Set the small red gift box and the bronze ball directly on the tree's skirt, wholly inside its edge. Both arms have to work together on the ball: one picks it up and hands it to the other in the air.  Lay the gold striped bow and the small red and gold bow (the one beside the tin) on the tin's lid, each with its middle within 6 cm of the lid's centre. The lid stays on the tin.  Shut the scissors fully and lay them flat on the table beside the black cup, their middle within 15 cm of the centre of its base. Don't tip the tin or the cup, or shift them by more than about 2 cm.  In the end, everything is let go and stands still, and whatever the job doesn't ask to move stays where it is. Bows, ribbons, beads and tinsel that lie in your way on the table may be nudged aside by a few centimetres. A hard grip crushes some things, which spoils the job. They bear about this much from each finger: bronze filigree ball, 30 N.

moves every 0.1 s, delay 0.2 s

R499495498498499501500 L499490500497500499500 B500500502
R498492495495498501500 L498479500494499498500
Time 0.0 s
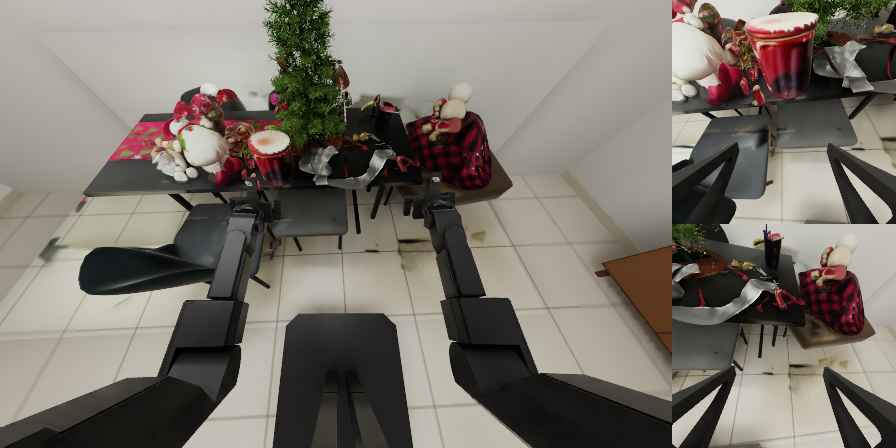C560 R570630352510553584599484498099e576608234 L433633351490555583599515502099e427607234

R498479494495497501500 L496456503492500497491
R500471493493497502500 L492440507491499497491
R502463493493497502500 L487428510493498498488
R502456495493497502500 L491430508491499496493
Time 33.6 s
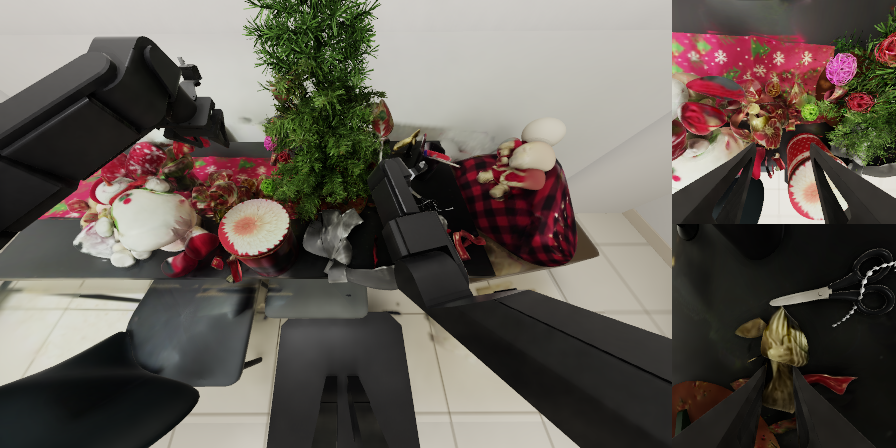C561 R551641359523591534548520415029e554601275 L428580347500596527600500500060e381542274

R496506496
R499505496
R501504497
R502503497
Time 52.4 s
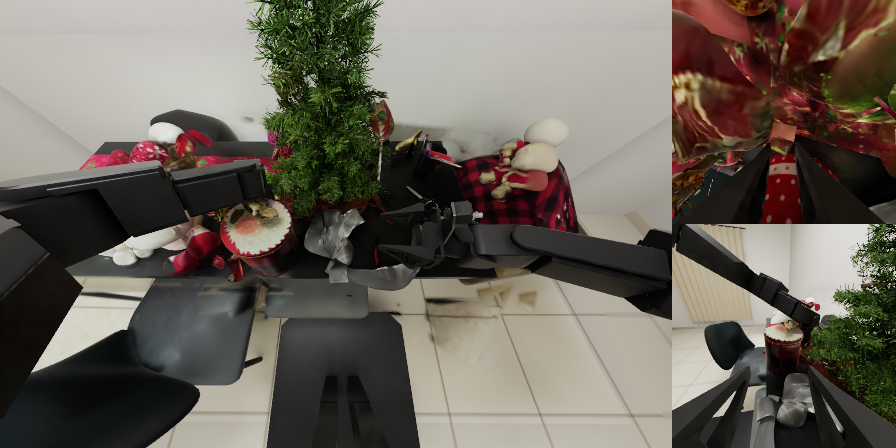C561 R521587293402500518518499598065e634555260 L437636335481598496594519528027e402556291

L498506497497501500514
L498504497498500500508
L498503499
L499502499
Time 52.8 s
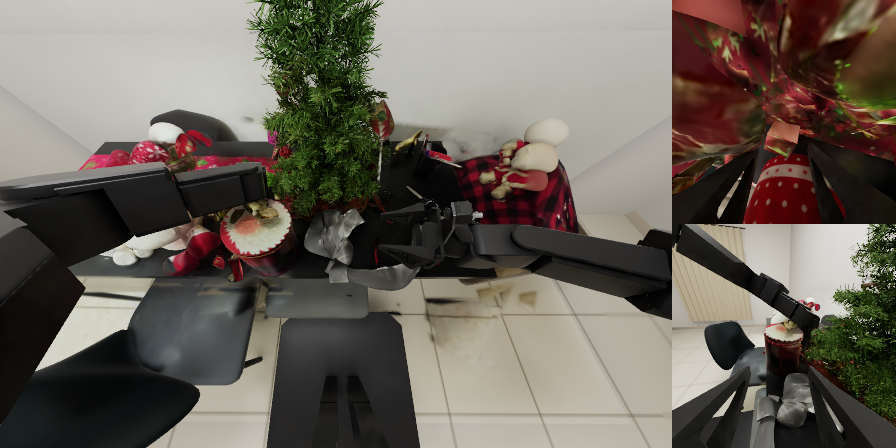C561 R521587293402500518518499598065e634555260 L436639333480598492594522527055e403556292

L500502499
L500502499
L500502499
L500502498
L500502499
L501502499
hold
Le503489507
Le507476515
L496495506503502503500e510468519
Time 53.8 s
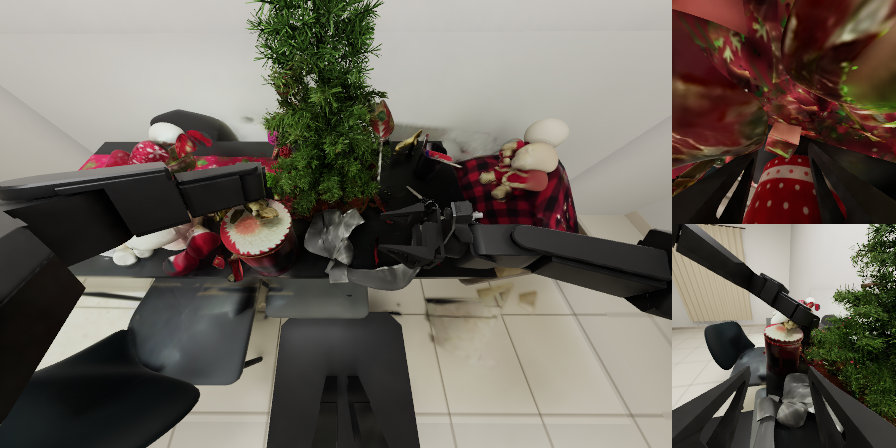C561 R521587293402500518518499598065e634555260 L436639333480598491594522527056e403556292

L498494506502501502500e512466519
L496499501501502503500e516467519
L493500502502502504500e517469518
L490496508503501504500
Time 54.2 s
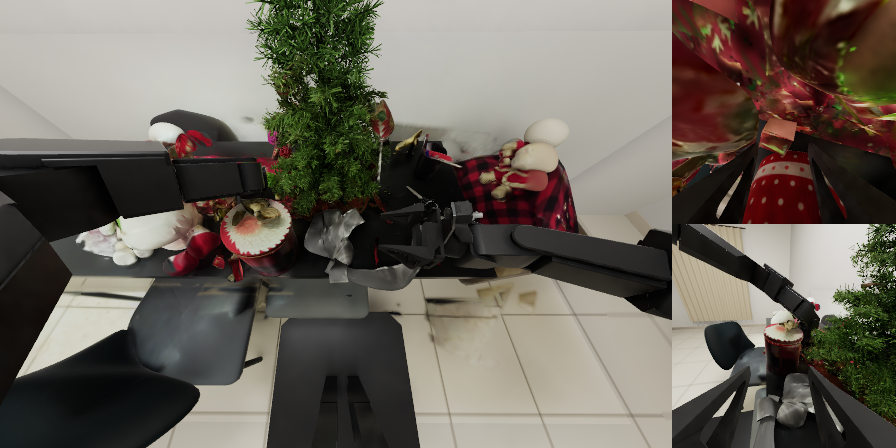C561 R521587293402500518518499598065e634555260 L438640331483598488594520527056e406546298

L491496507503499503500
L494501503503499502500
L498501500
hold
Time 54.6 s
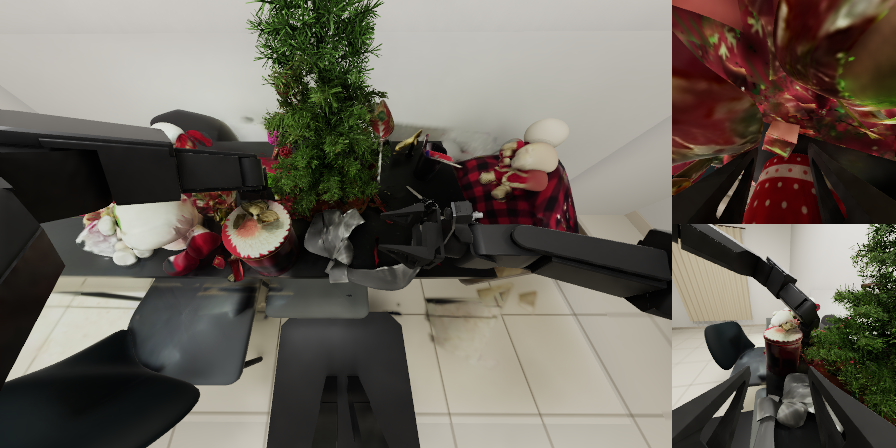C561 R521587293402500518518499598065e634555260 L436639333480597490594522526056e409541301

hold
hold
L501502498
hold
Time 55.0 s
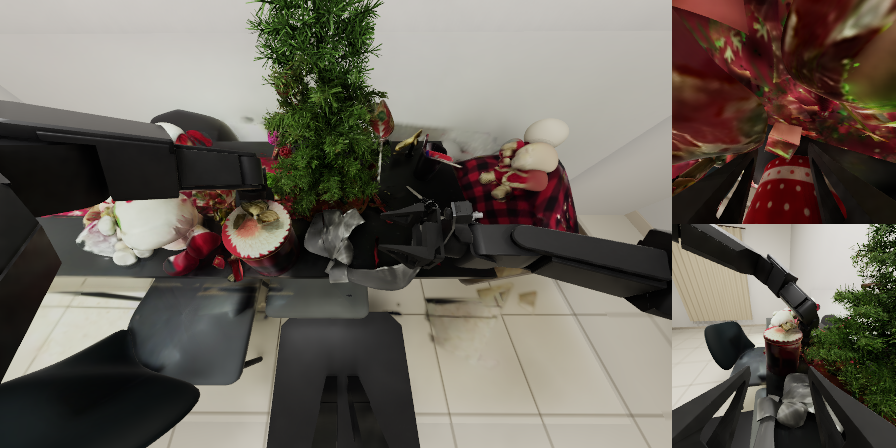C561 R521587293402500518518499598065e634555260 L436639333479597491594523526056e410540302

hold
hold
hold
L497501499497500499500
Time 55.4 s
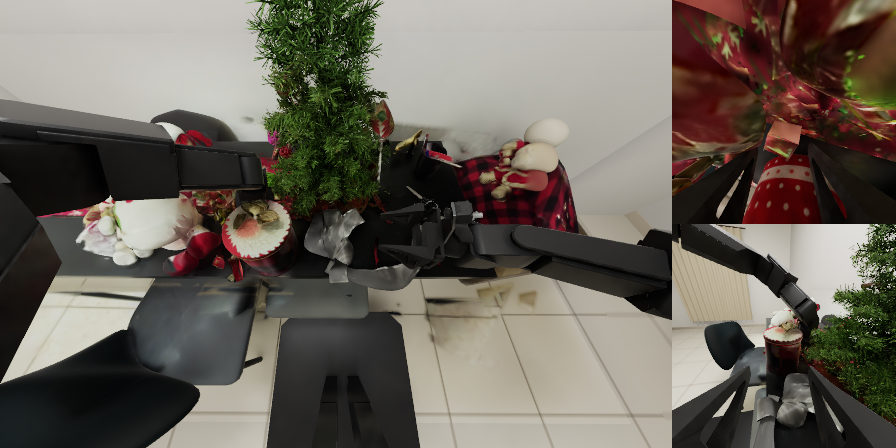C561 R521587293402500518518499598065e634555260 L436639333479597491594523527056e410539302

L495502498495500498500
L493504500
L494507500e493515493
L497509497e493519492
L501512492498497498500
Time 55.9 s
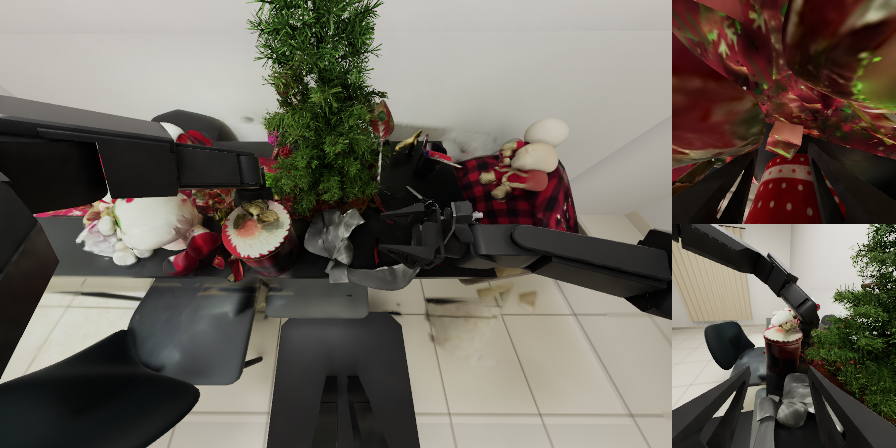C561 R521587293402500518518499598065e634555260 L435639333480597488594522524056e410539302

L496511492498498500500
L496510495
L497512494
L497511494
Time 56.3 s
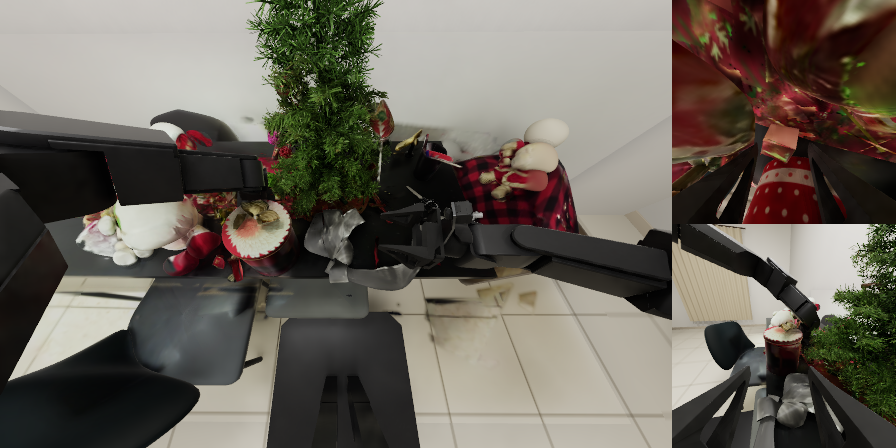C561 R521587293402500518518499598065e634555260 L436641333481597488595522524056e410542301

L497507496e495510495
L497504497e495508495
L499505495
L498505494
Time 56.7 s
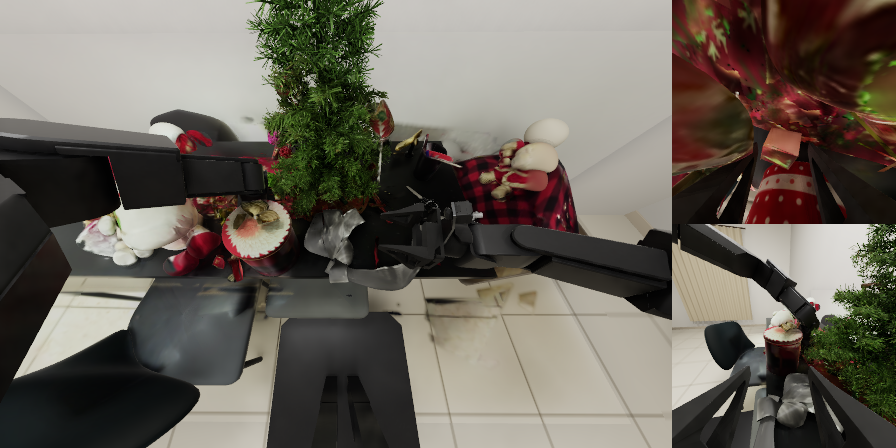C561 R521587293402500518518499598065e634555260 L436642333480597489595522524056e410544301

L498505495
L497504496
L497502498
L497501500
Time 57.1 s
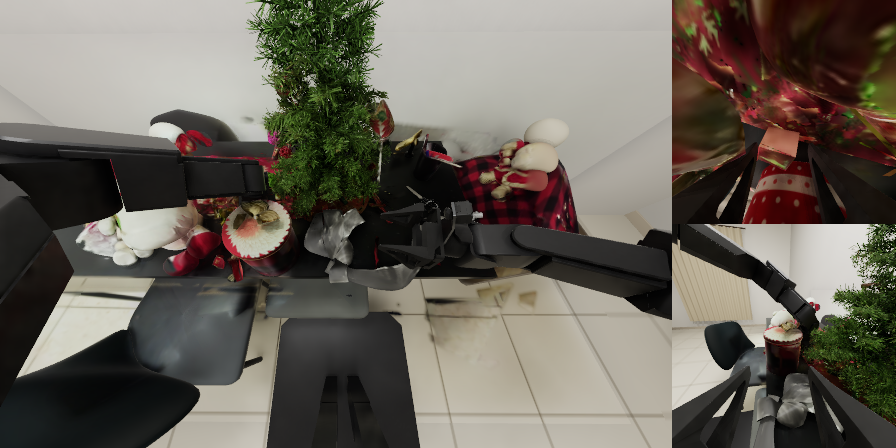C561 R521587293402500518518499598065e634555260 L436643332481597488595522524056e409545300

hold
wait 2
L500501500500500500494
L500501500500500500494
L500501500500500500488
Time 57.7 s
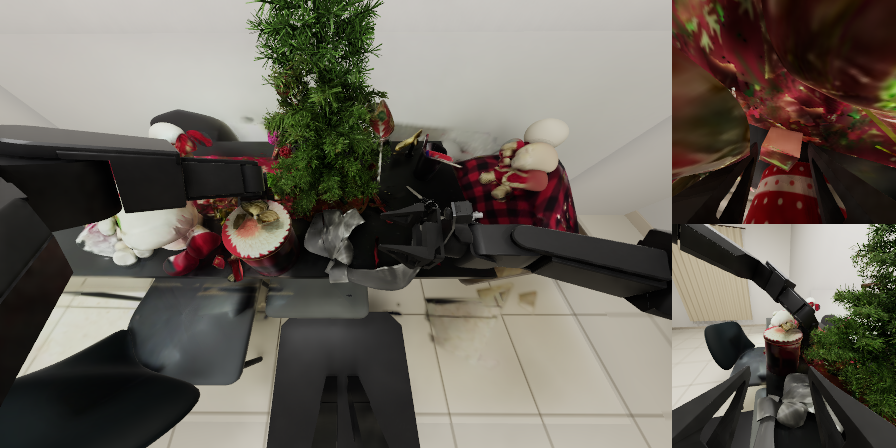C561 R521587293402500518518499598065e634555260 L436643332481597487594522525055e409545300

L499501500500500500488
L500501500500500500488
L499500501500499500488
L500501501500500500488
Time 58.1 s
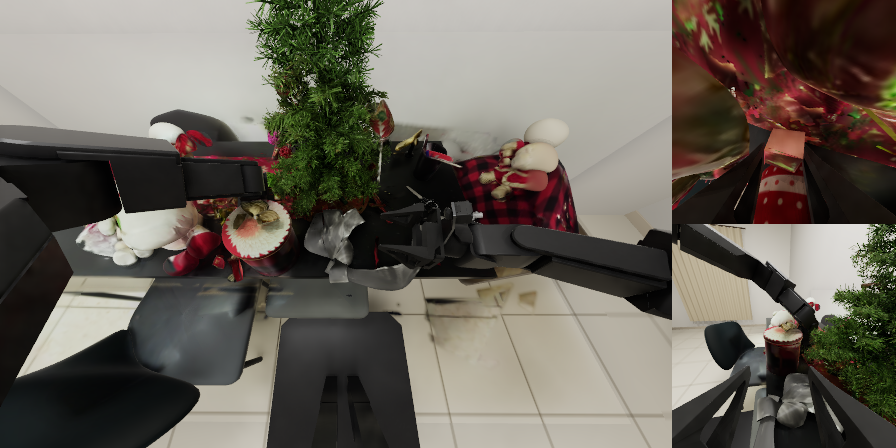C561 R521587293402500518518499598065e634555260 L436643331481597487594522525040e409545300

L499501500500500500488
L499501500500500501494
L499501500500500501494
L500501501500500500494
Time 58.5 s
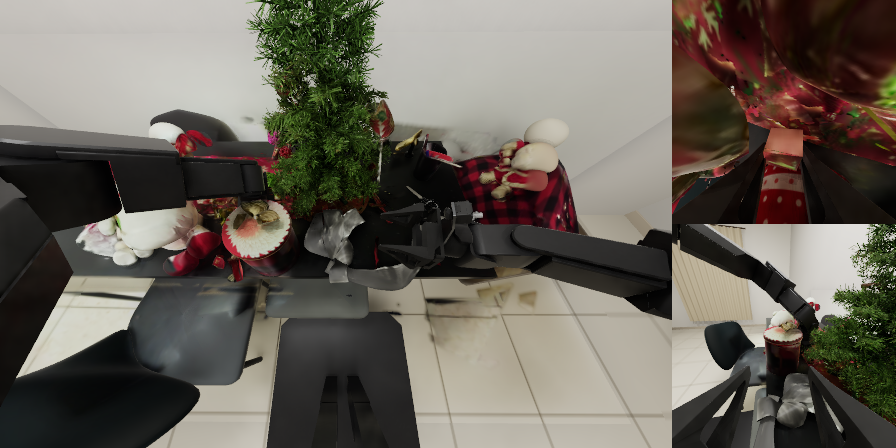C561 R521587293402500518518499598065e634555260 L436643331482597486594521525036e409545300

L500501501500500500504
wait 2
L500491503503500498500
L499482505506500497500
L500474506507500497500
L506471508506502497504
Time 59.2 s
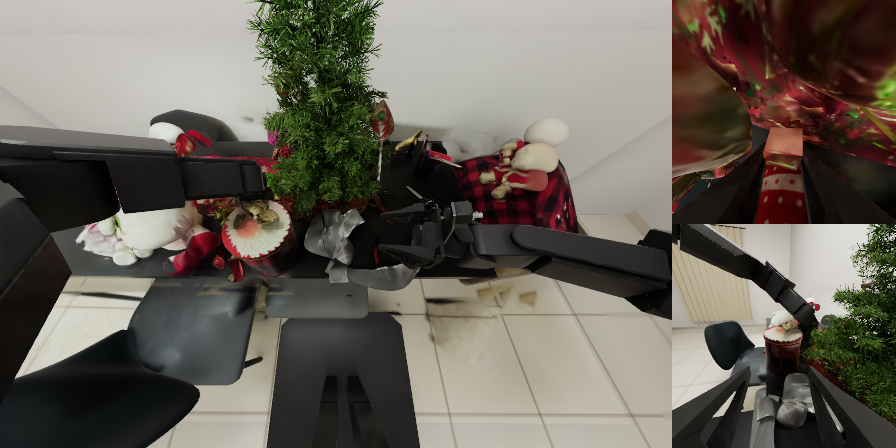C561 R521587293402500518518499598065e634555260 L436643332482598488594521525036e408545300

L512467513505504496500
L509467513505503496500
L504467510505502496500
L503468507505501495500
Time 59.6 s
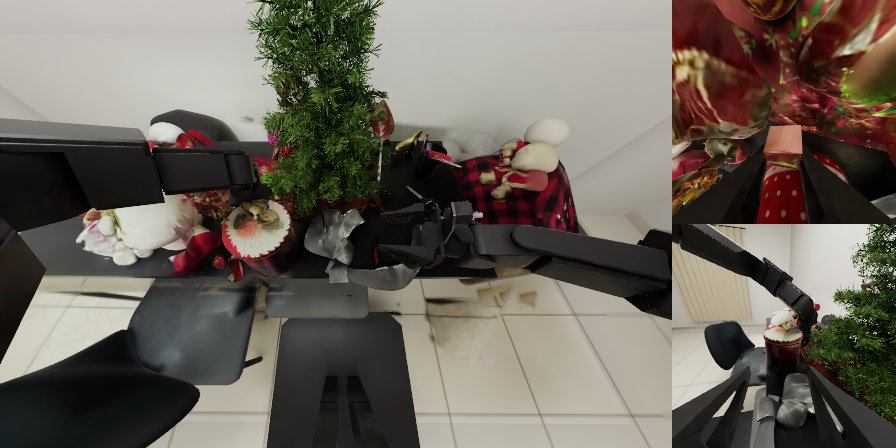C561 R521587293402500518518499598065e634555260 L434634334484599496595516526034e402540297

L504466505505501493500
L505466504505501492500
L504457502506501490500
L506449500507502488500
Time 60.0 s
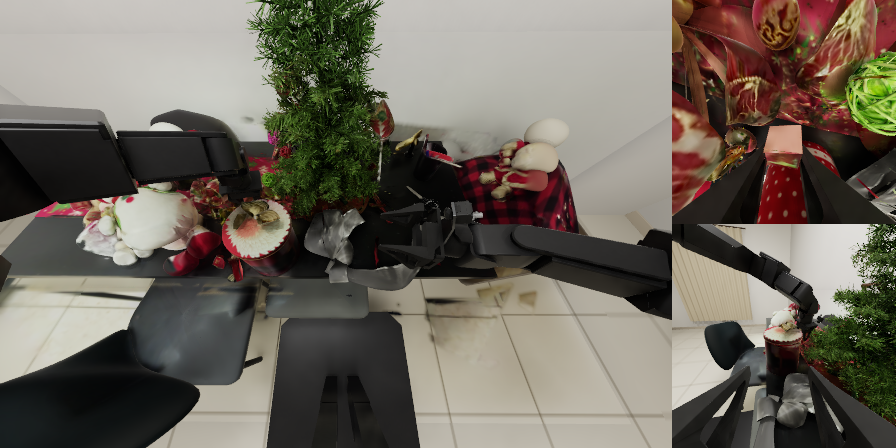C561 R521587293402500518518499598065e634555260 L433623337490599502596509528034e396533293

L506441499509502487500
L508440497509502486500e470486466
L517444489509506485500e473493466
L525449483510509485500
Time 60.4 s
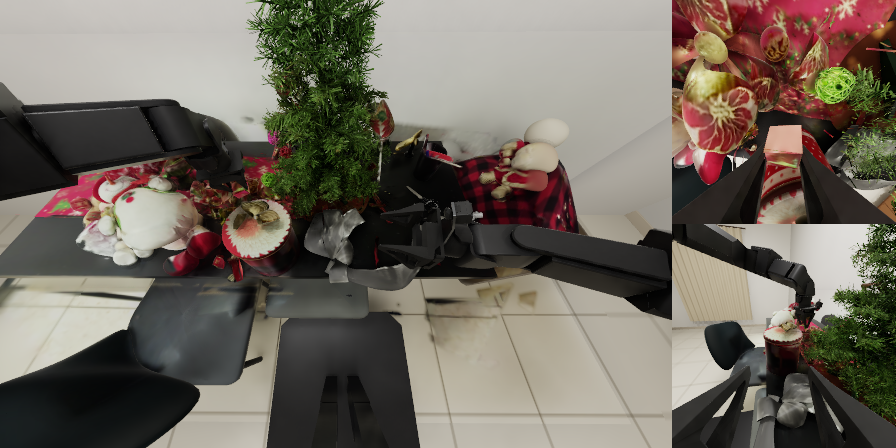C561 R521587293402500518518499598065e634555260 L433605336505599510596492528034e386526283

L535460469507513487500
L540463464507516488500
L540471466505515489500
L534478471503512491500e495512491
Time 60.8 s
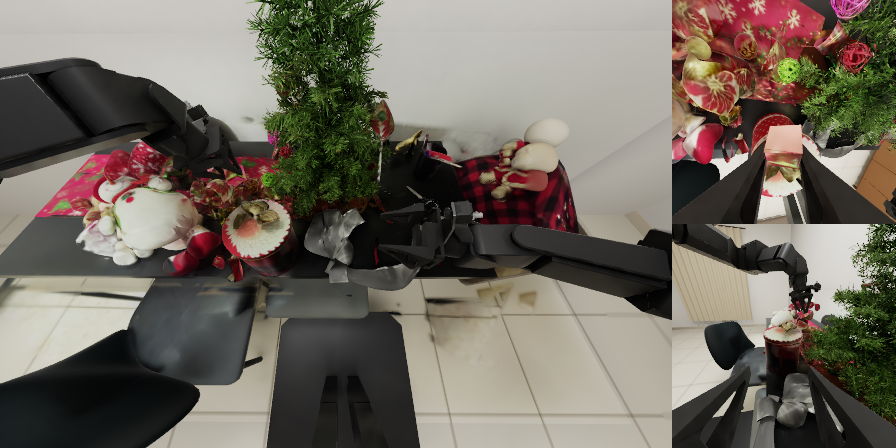C561 R521587293402500518518499598065e634555260 L439589331523596518595474519034e378524272

L533481474502511492500e498517496
L524491480501508494500
L527492481500509494500
L532492480498509492500
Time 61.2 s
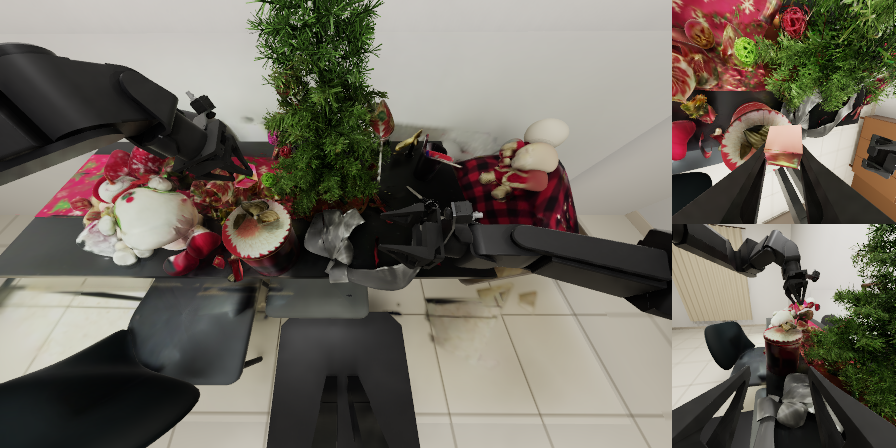C561 R521587293402500518518499598065e634555260 L453579321539590519592460502034e376527268

L540492476497511491500e508524511
L529494483498509494500e508526510
L531497484497508492500
L534497484496508491500
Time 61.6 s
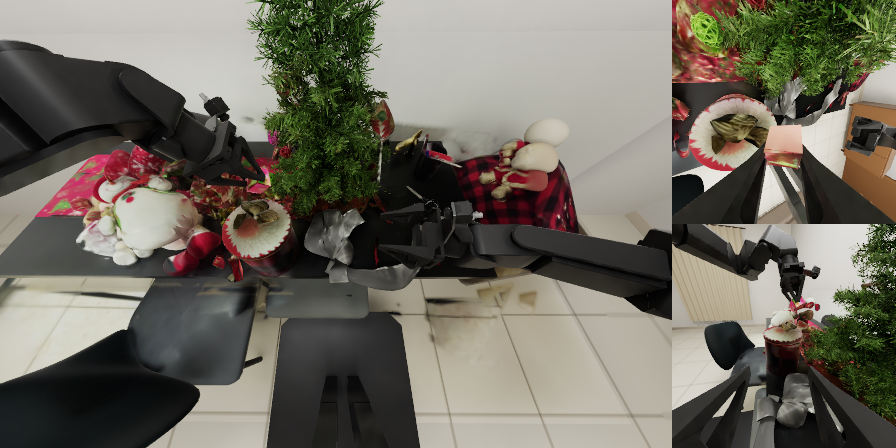C561 R521587293402500518518499598065e634555260 L463577314548587512587452495034e377531269

L540498481494510491500
L542499479493510491500e521535520
L540498481494510490500e523540518
L542499479494510489500
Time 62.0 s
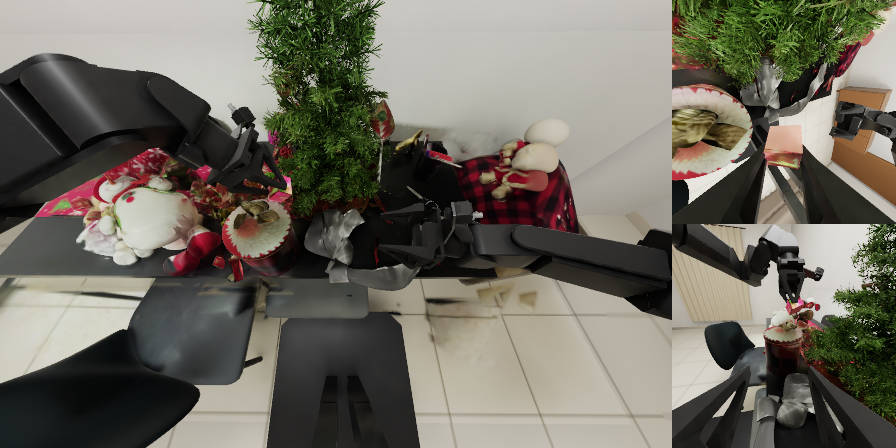C561 R521587293402500518518499598065e634555260 L474576309558582501581442492034e381539274

L538501481494508491500
L538504483496507492500
L539507481495508493500e532542513
L526504485496506495500e526537507
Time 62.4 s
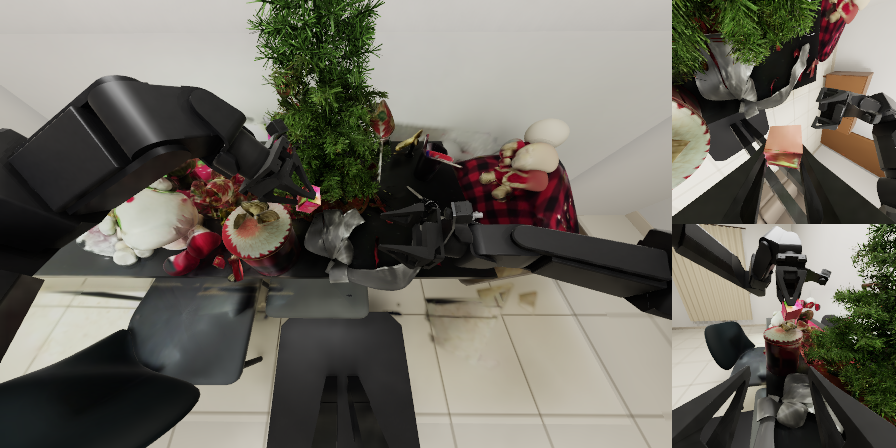C561 R521587293402500518518499598065e634555260 L489577303567574489573432489034e389552280

L525506487497504495500
L519510492
L520513491499502499500e520524503
L521512488498504498500e521526502
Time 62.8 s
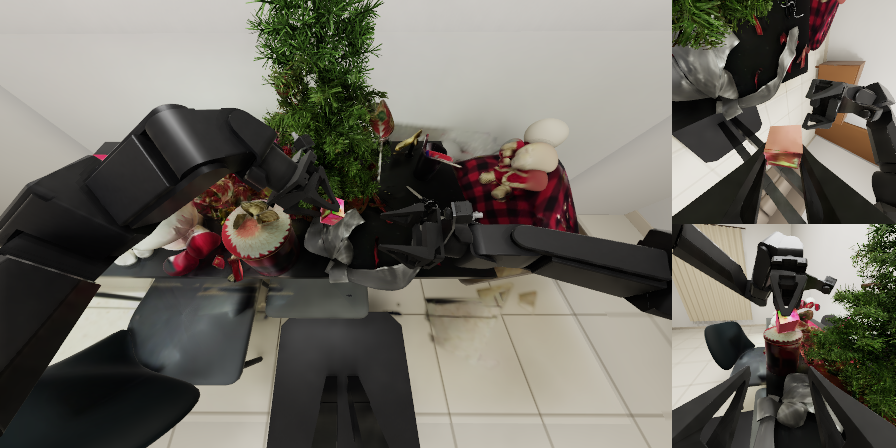C561 R521587293402500518518499598065e634555260 L498580299570569483568428488034e398564283

L518509488497503497500
L510503495
L508503496
L508504495
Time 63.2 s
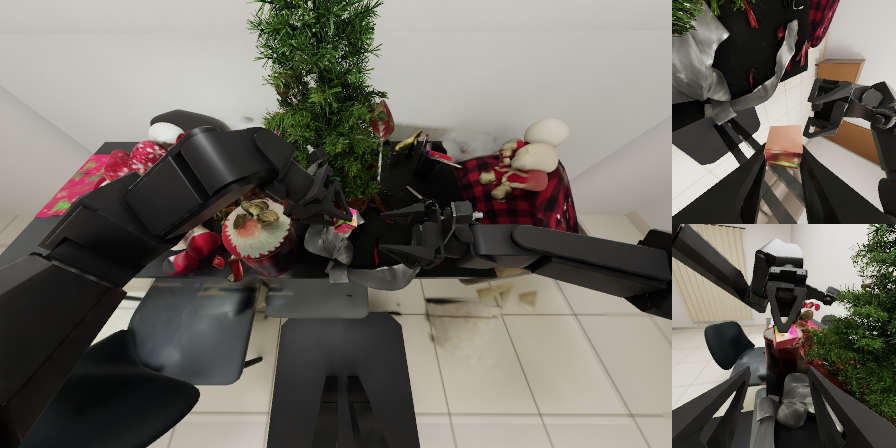C561 R521587293402500518518499598065e634555260 L504585297570568480567427488034e403570284

L510505494
L509507494
L510506493
L509506494
